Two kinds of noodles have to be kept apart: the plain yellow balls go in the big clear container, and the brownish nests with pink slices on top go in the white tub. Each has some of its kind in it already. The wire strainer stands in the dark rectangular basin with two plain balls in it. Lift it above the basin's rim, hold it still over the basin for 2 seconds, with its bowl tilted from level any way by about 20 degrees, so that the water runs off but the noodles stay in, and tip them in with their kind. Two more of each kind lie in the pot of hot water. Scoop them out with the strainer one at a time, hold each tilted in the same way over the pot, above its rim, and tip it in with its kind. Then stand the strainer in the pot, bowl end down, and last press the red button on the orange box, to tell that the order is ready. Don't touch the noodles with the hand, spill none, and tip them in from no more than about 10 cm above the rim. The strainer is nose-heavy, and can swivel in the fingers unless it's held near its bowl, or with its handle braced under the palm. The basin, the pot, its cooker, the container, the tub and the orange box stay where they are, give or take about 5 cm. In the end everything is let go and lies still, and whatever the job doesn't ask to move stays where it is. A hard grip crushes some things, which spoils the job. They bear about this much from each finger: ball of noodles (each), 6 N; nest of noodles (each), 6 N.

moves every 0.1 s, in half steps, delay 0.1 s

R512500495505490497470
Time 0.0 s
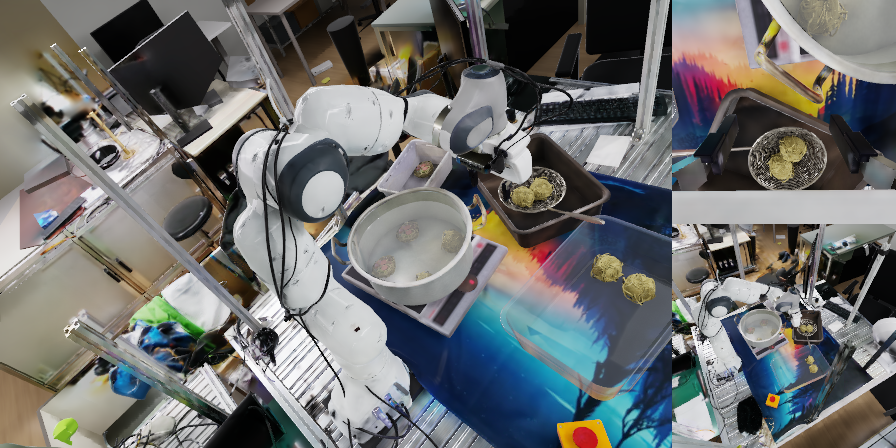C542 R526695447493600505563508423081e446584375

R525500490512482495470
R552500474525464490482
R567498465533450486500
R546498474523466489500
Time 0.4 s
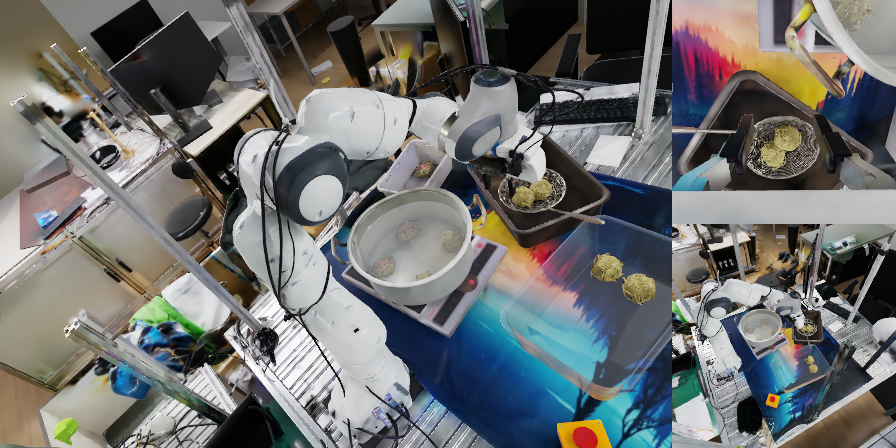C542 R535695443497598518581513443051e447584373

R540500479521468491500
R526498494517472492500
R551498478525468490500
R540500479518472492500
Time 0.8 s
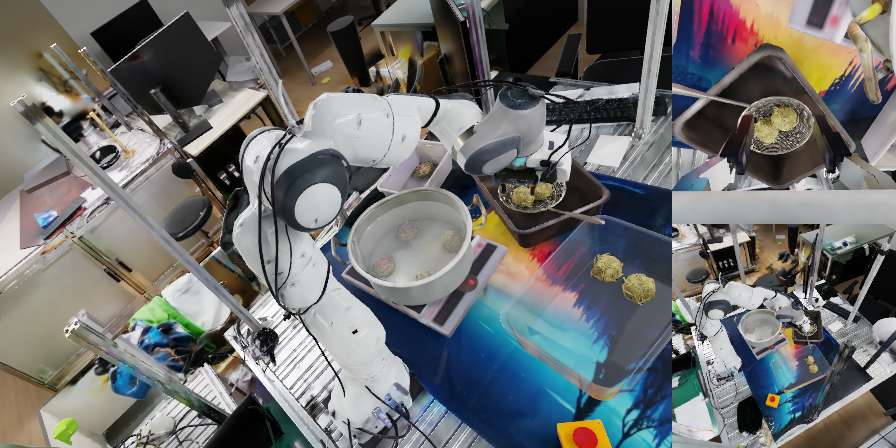C542 R543695439498595530592513464051e449584372

R552504482523466491500
R539508485517472492500
R556512475523466491500
R540506481517472492500
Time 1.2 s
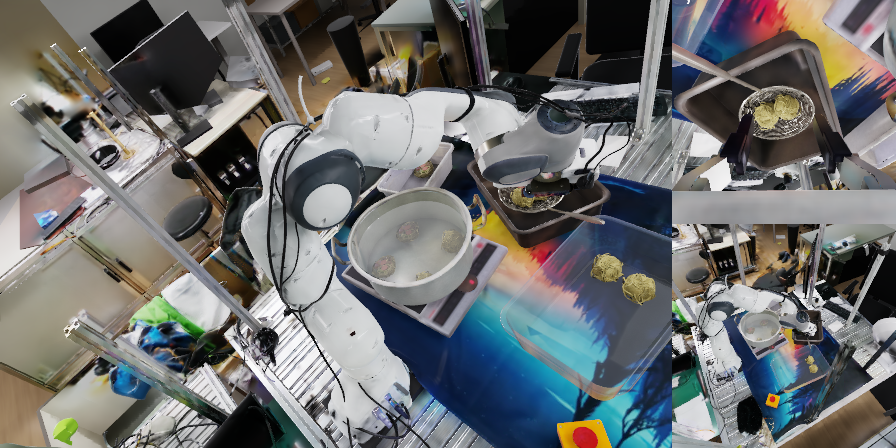C542 R552697435496590543599510488051e456586374

R562516474525466492500
R577532466528456486500
R576532468527464490500
R556524475516476494500
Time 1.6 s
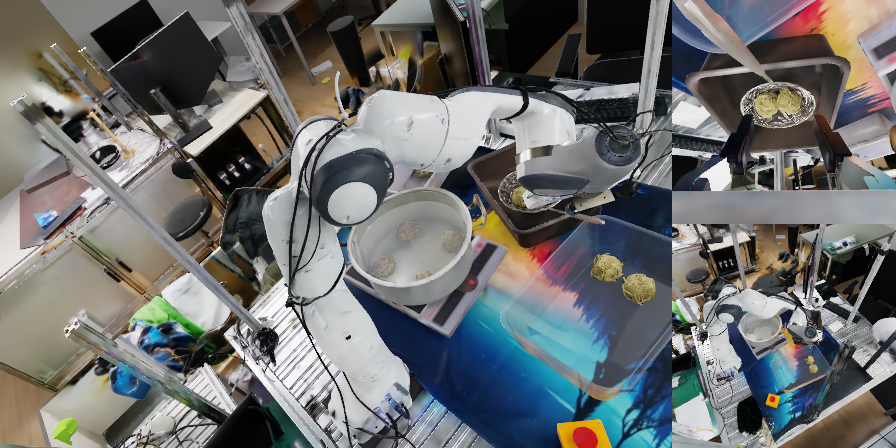C542 R566703427489582556599503515051e466590376

R515498506505488497500
R501492511
hold
R499502496
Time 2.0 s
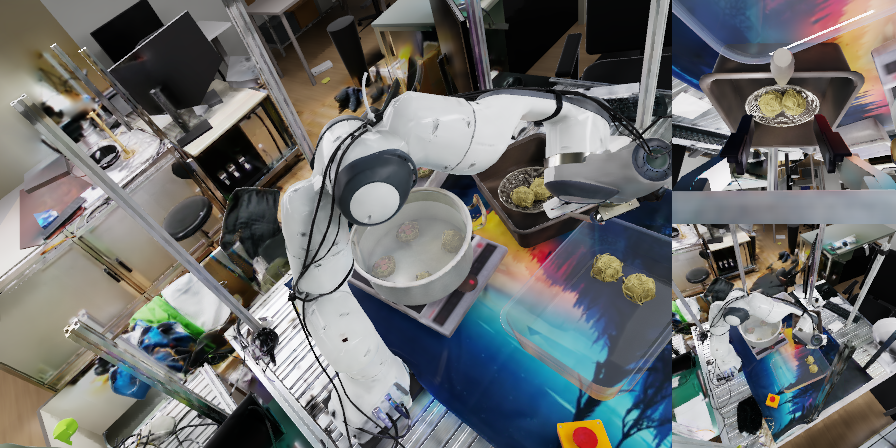C542 R568702428487581557598501520051e472594377

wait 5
R500508500
R500516498
R500532498
R502544500
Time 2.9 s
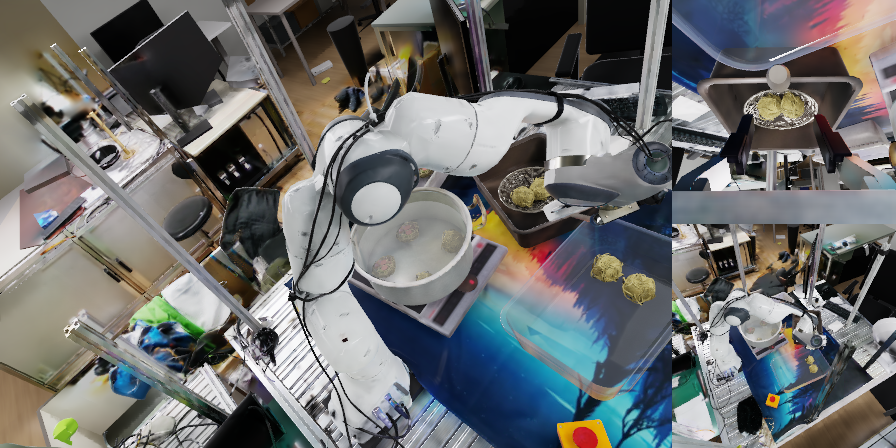C542 R568705427487581557598502520051e473595378

R501544502
R503540503
R504526501
R504520501
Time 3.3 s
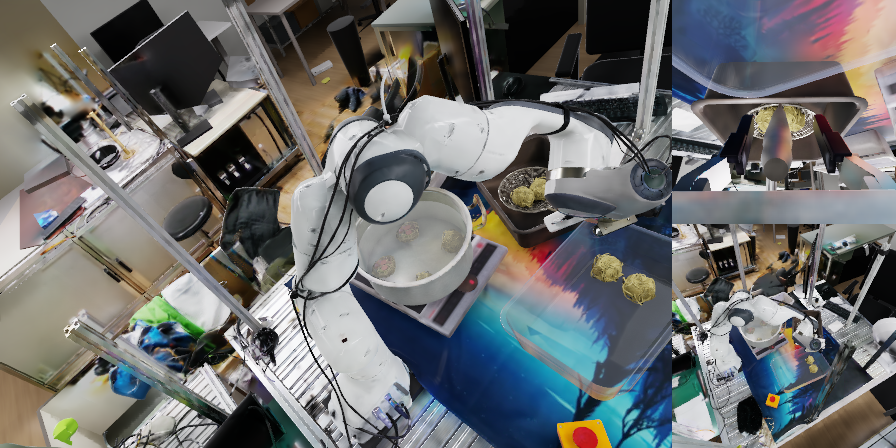C542 R568714427487581557598502520051e476597379

R503512503
R503508505
R503504503502500499460
R502502500502500499460
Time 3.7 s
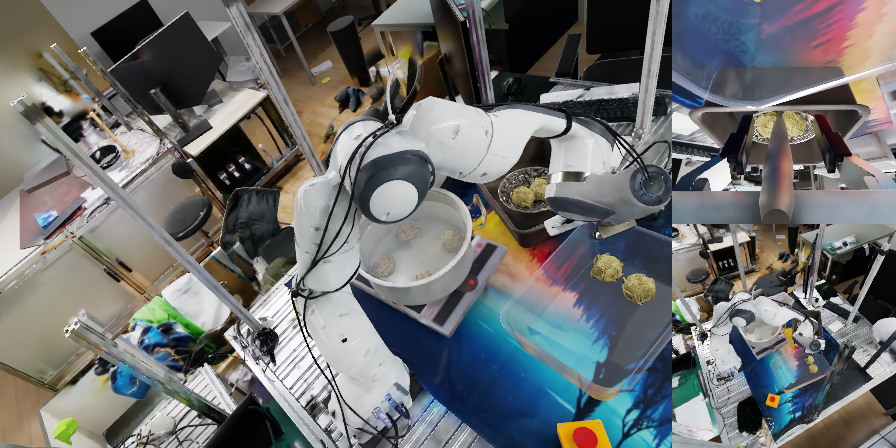C542 R568716427487581557598501520037e477598380

R502500500500500500463
R501500502500500500483
R500500502500500500489
R500502502500500500489
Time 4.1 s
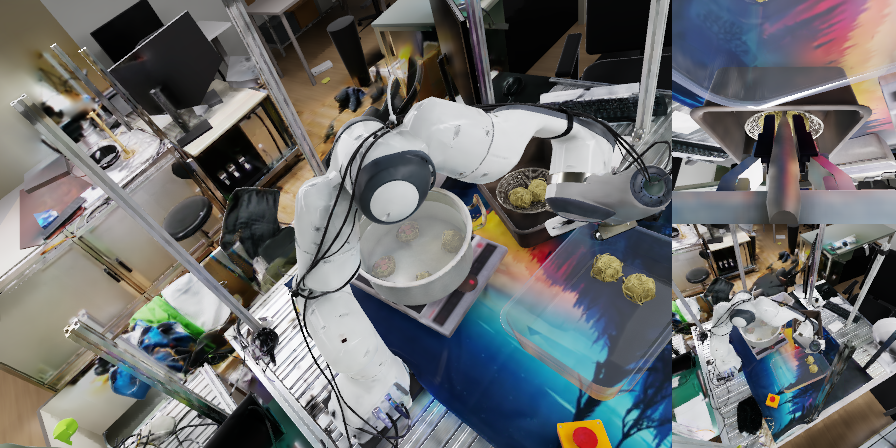C542 R568716427487581557598501520012e477598380

R500502502500500500489
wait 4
R500494500
R500488502498500500490
R499472504494500499490
R499458506492502498490
R488442507490506498490
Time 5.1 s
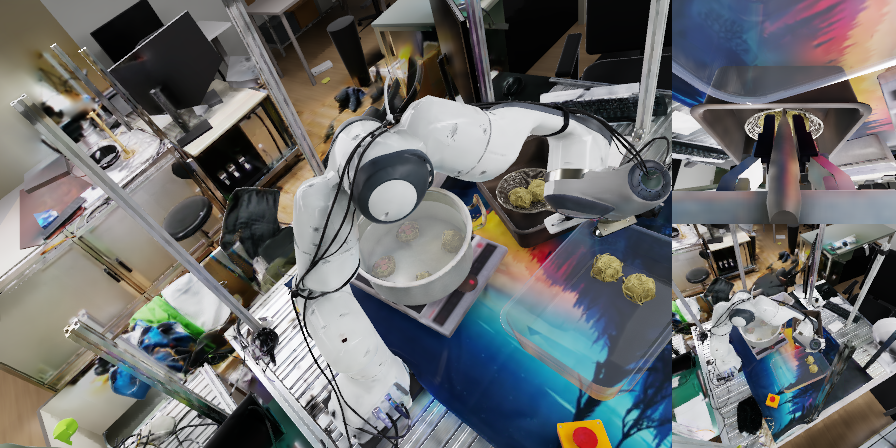C542 R568712428488583555598501520012e474596379

R476438504490510498490
R458428504486518497490
R447420507486524497490
R441412512486528499490
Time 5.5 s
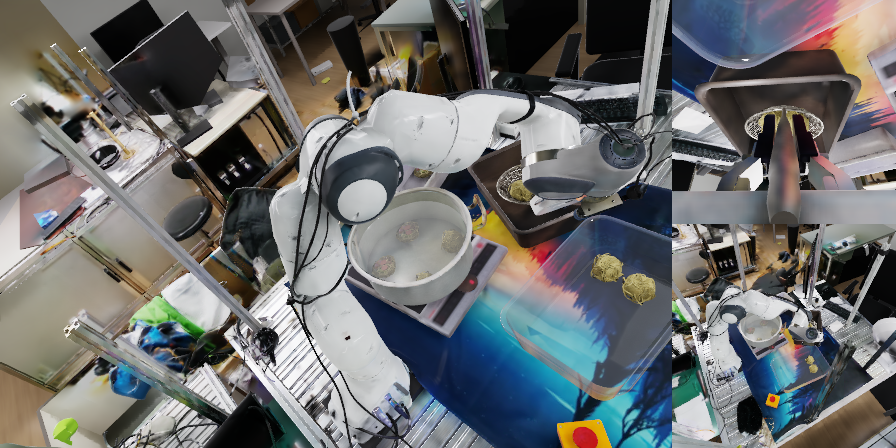C542 R562699430496588548600500508012e462589375

R441414514485530500490
R449418514484530500490
R450422518484530500490
R451420523485530502490
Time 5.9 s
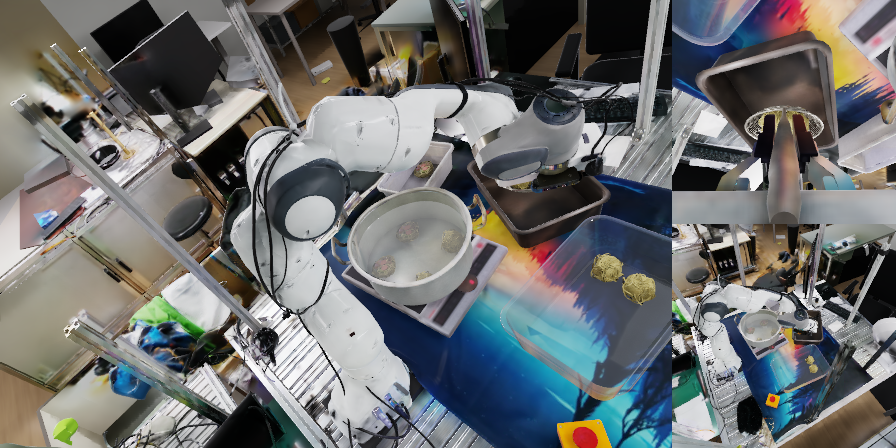C542 R550683434505592538599500487012e445583368

R454418526485530502490
R458420527484528504490
R462420530485528502490
R476440521489522503490
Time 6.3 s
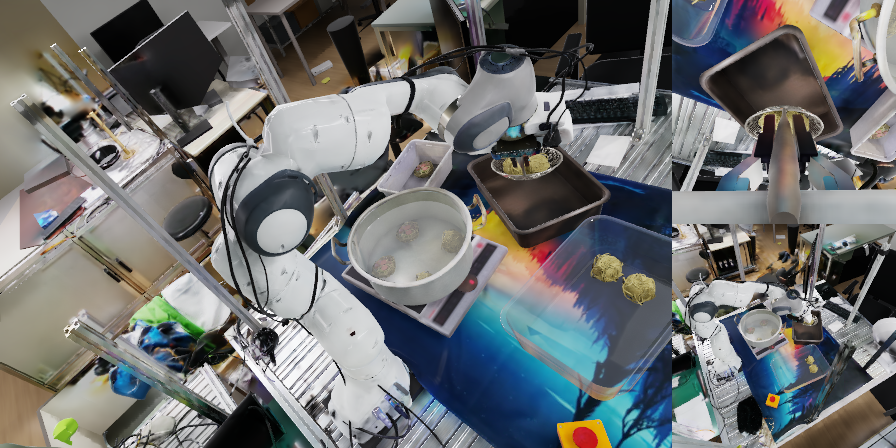C542 R541668440509596526594500466012e436582364

R486458513493516502490
R498482501498508501490
R502490499
R502494499
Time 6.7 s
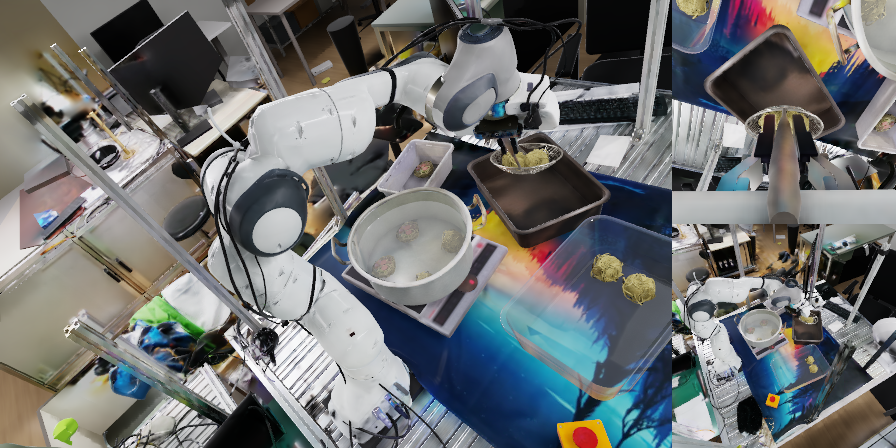C542 R539663442510597523592500460012e434582363

R503494497
R502494499
R502494499
R500496500
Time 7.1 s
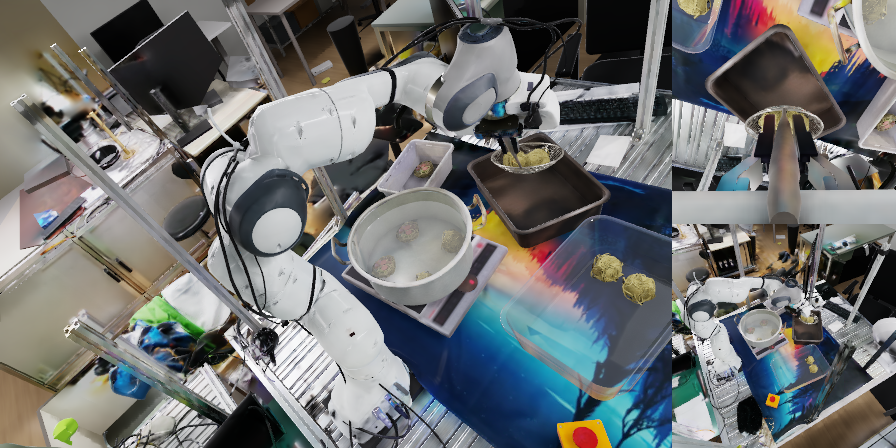C542 R540663442510597523592500460012e434582363

hold
hold
hold
hold
hold
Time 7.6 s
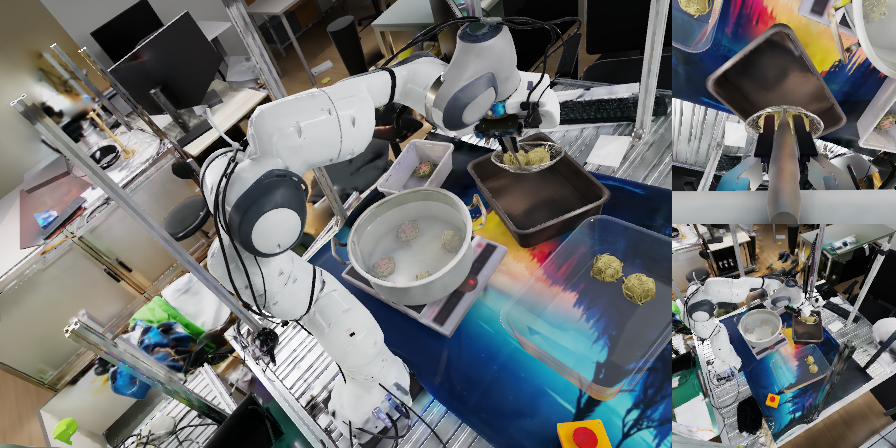C542 R540662442510597523592500460012e433582363

hold
hold
hold
hold
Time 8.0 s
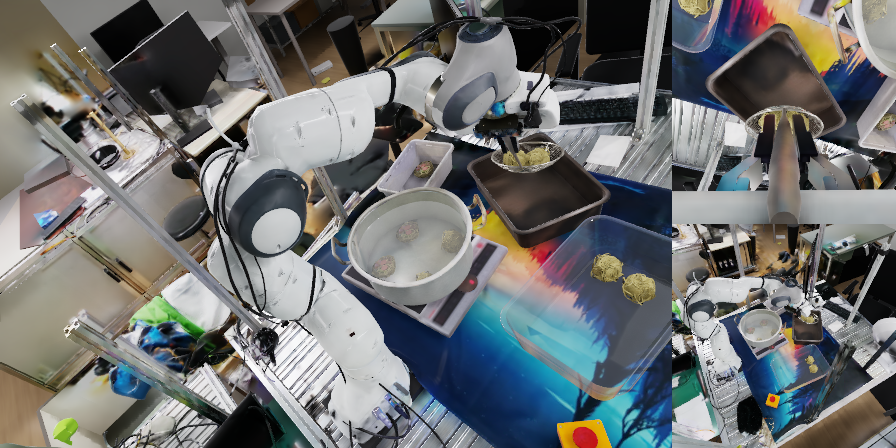C542 R540662442510597523592500460012e433582363

hold
hold
hold
hold
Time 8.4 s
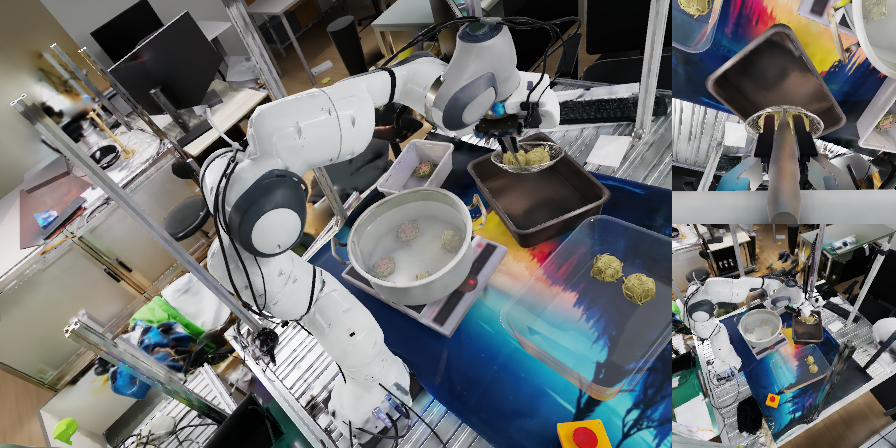C542 R539662442510597523592500460012e433582363

hold
hold
hold
hold
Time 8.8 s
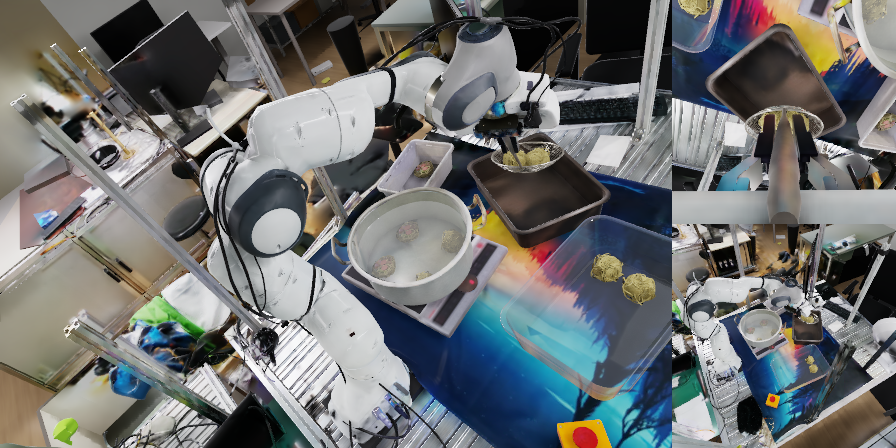C542 R539662442510597523592500460012e433582363

hold
hold
hold
hold
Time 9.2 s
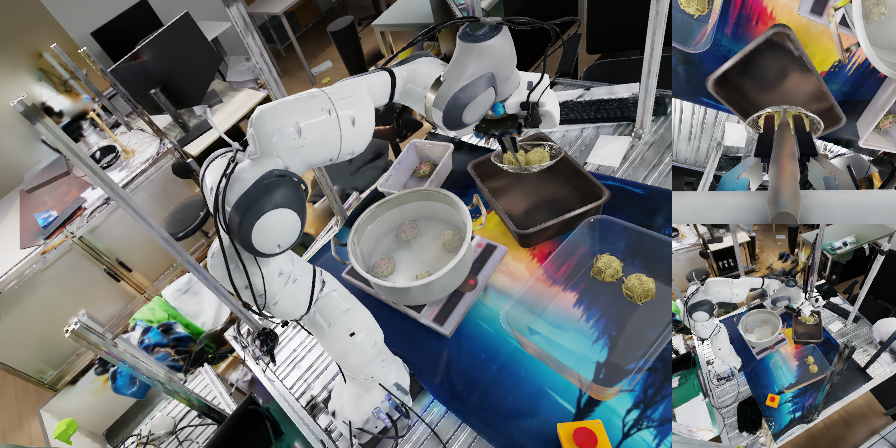C542 R539662442510597523592500460012e433582363

hold
hold
R491498496500506500490
R482498491501514502490
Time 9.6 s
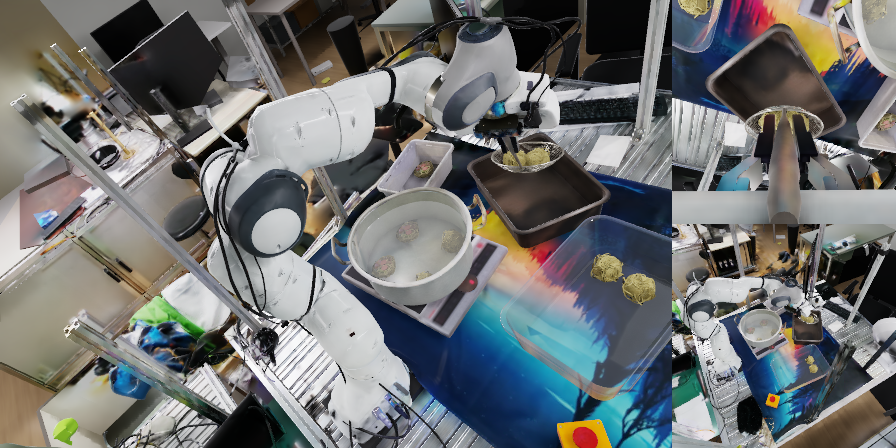C542 R539662441510597523591500458012e432582362

R460496486501530502490
R448494485501542504490
R441494487501550502490
R445494490503552503490
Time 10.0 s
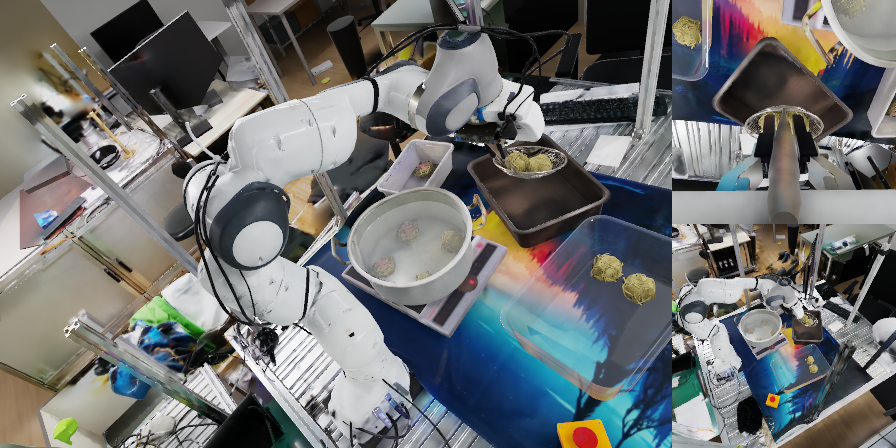C542 R529661439513597521575504434012e424583359

R452496494503550503490
R455496497503550503490
R460494502503552503490
R462494505502552500490
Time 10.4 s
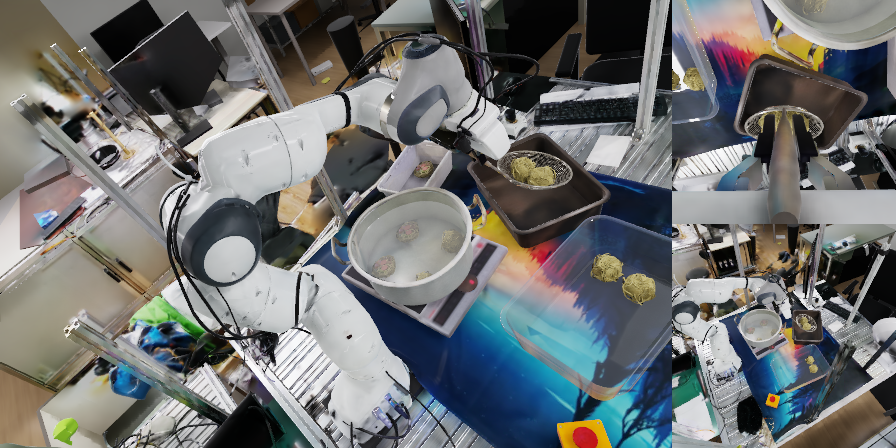C542 R520660438518597518545508411012e414584356

R469494509502550500490
R474494512504550501490
R484494513506552501490
R488494515504552501490
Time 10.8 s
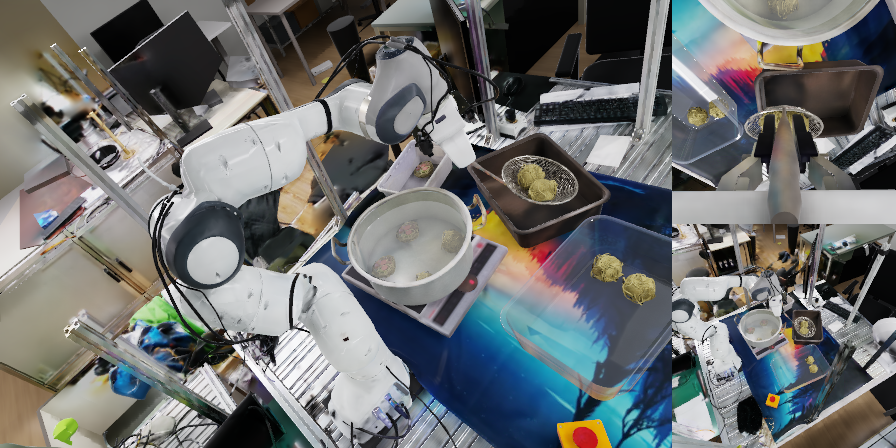C542 R514659440523596514508512401012e407586357

R492494506504550501490
R499492498506548500490
R506490458511544499490
R506492427512542501490
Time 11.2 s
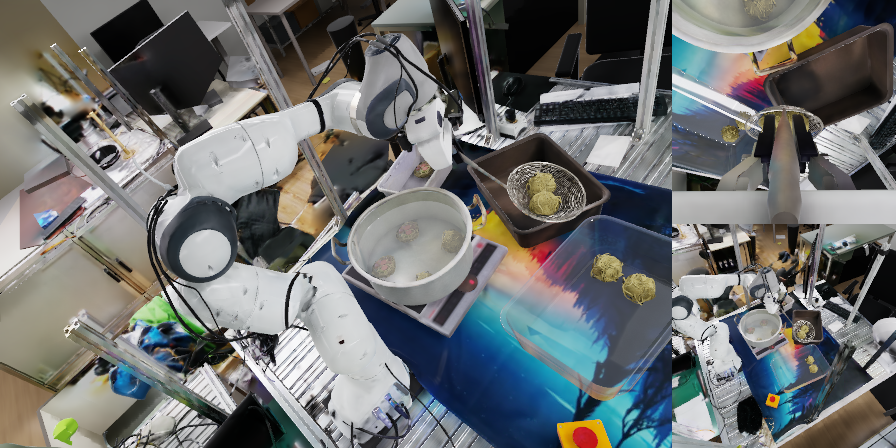C542 R513657439527596510473518405012e402588359

R507492397515540500490
R509492391517538498490
R513492392521532499490
R515492392524528502490
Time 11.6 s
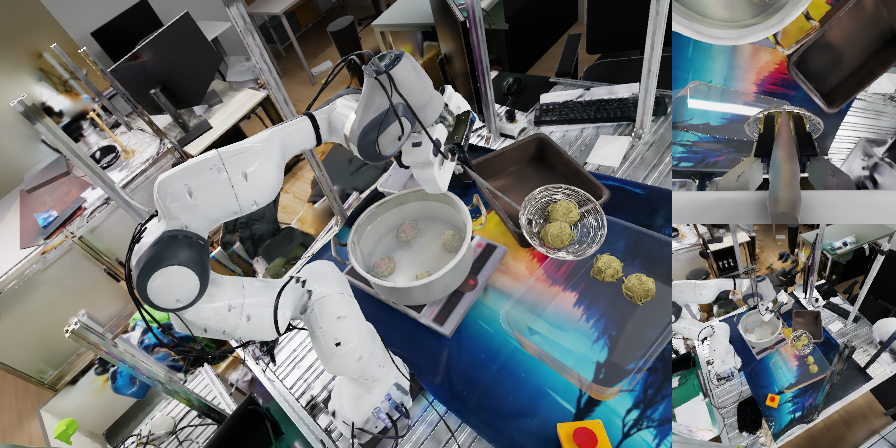C542 R515655417530594514447529420012e391594355

R524488397535516507490
R528486398543506511490
R532492399546498514490
R532496399544498513490
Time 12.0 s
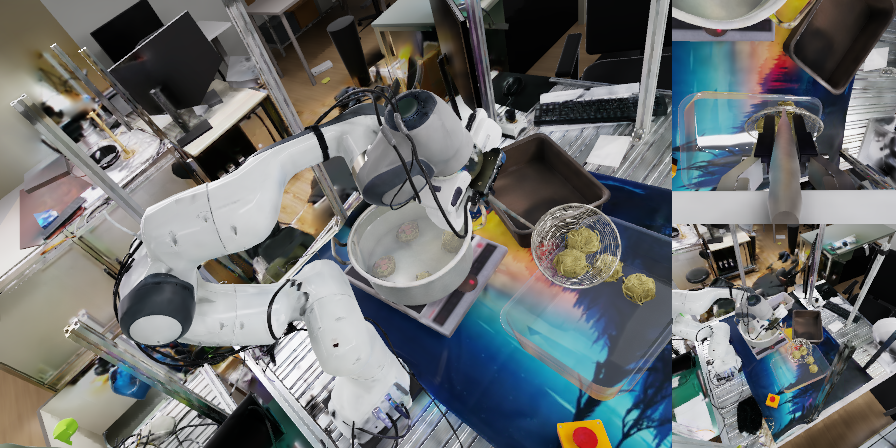C542 R520653395525589538438545435012e388597349

R533500409540498512490
R532500413538498512490
R531504419534498511490
R531506419535498509490
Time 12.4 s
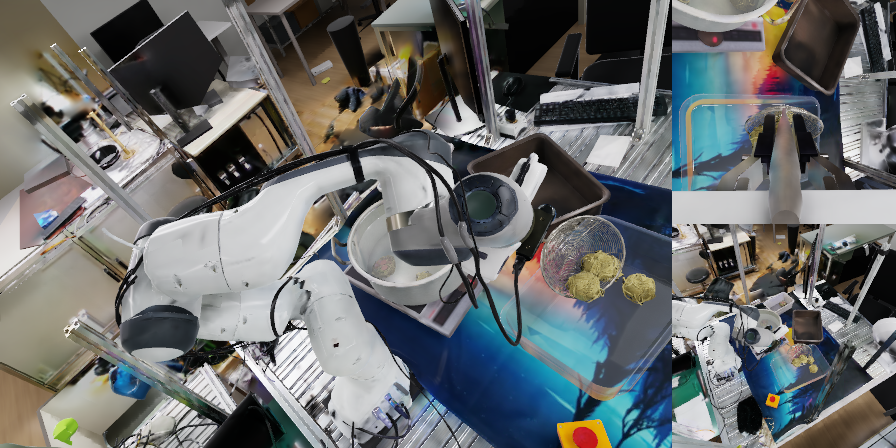C542 R526654377518576562434556450012e396594342

R528510421535498509490
R527514424532498510490
R521512448523498508490
R517508467516498504490
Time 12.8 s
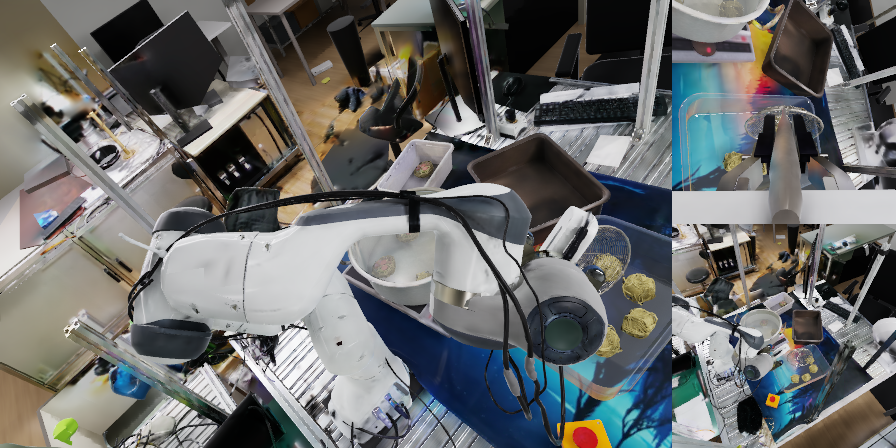C542 R530658361513562577430561463012e406590339

R506498491508498502490
R501498496
hold
hold
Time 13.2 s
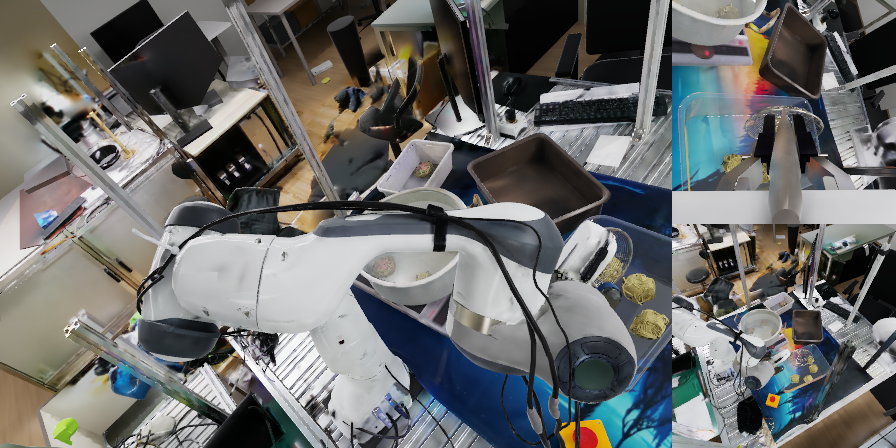C542 R531657360512560579430562464012e411589338

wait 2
R499484506498500501490
R495466511496500501490
R483432527491502502490
R469414540487506503490
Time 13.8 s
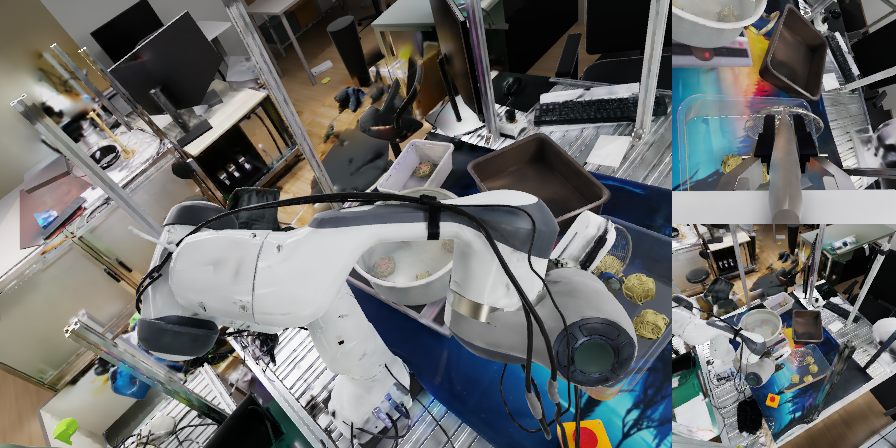C542 R530651363512562577429560463012e406590339

R447414561484508504490
R432426574484510504490
R419442583486512505490
R417442584486516505490
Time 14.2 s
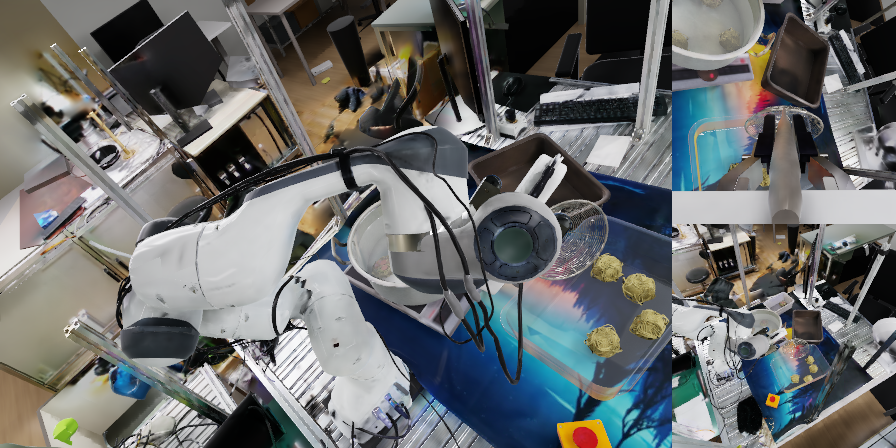C542 R518634377514570569425553461012e391597343

R416442588486514505490
R420442589486514507490
R419452591488514507490
R417458591488514507490
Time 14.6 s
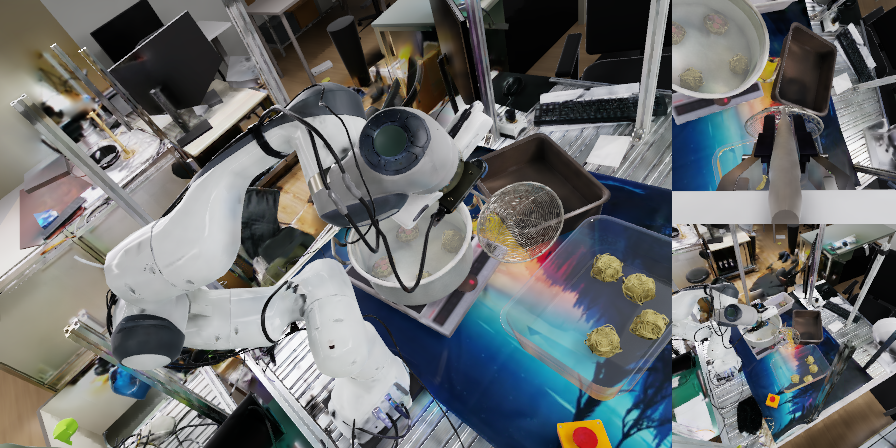C542 R500623396517578560419546464012e376607348

R411478593488512507490
R408490594488512507490
R410502597487512509490
R409502599489512510490
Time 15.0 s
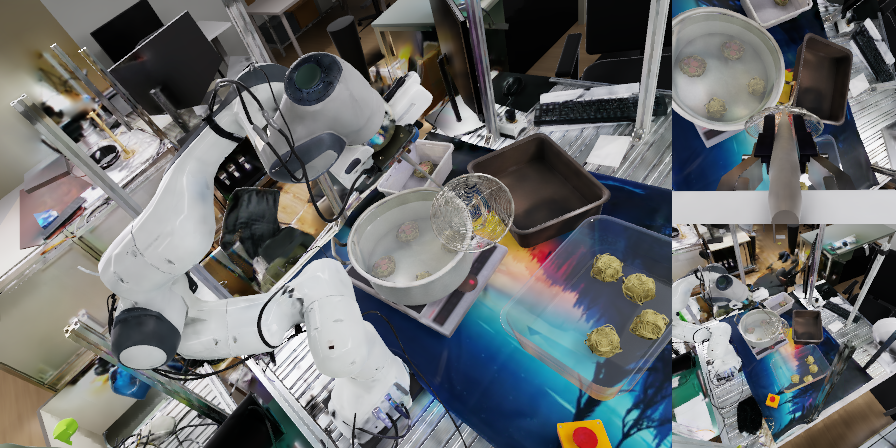C542 R481620415517584551413537467012e367615352

R409502599489510510490
R411502599489510510490
R422524588489512510490
R436540583491512510490
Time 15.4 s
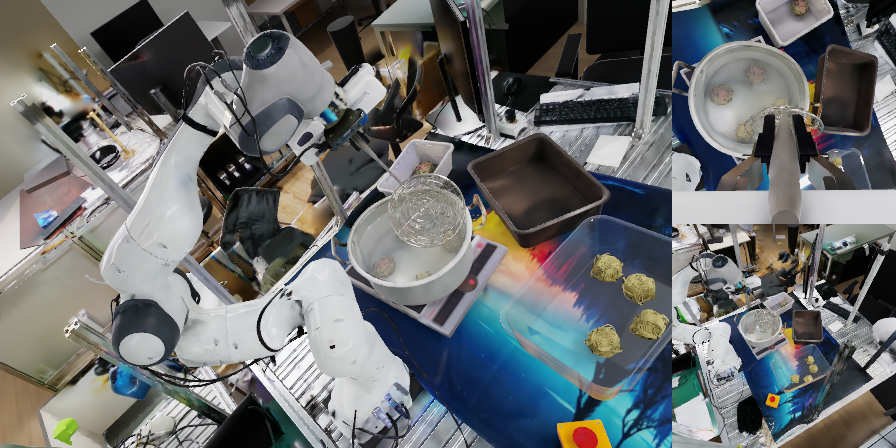C542 R462622436513590542408528471012e363621355

R459570564494510509490
R472586553494510509490
R489574534496508507490e482530531
R494546523497504503490e483528535
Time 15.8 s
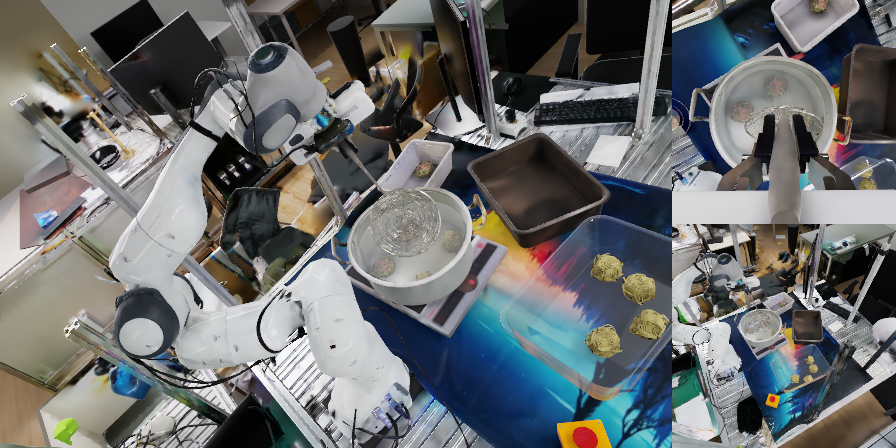C542 R455638447509593536405519475012e361624358

R501512511
R501504502
hold
R500496498
